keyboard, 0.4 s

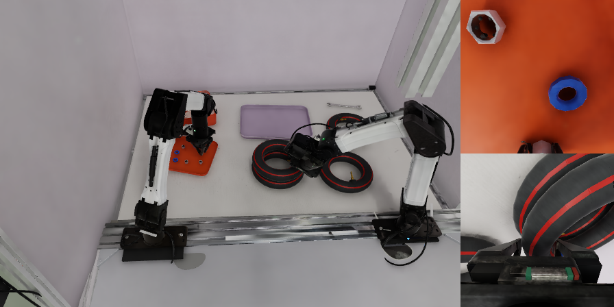R 250 869 808, -7 81 59, -85 -35 38, 43. L -110 924 935, 0 100 -1, 62 1 78, 11. Camera 939, 0 71 71, 100 0 0

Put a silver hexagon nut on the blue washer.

R> s1 x11 L> d41 r66 s16 i7 e4 l9 x11
